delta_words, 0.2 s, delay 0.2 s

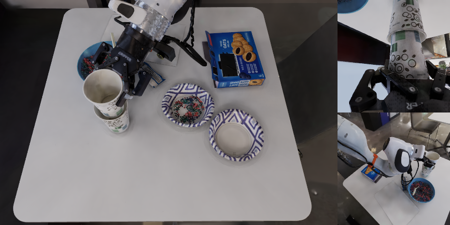R -149 499 300, -54 55 -64, 77 1 -64, 82. Camera 669, 0 89 45, 100 0 0

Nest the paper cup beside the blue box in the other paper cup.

R left 2 down 30 near 1 tipnear 1 open 1
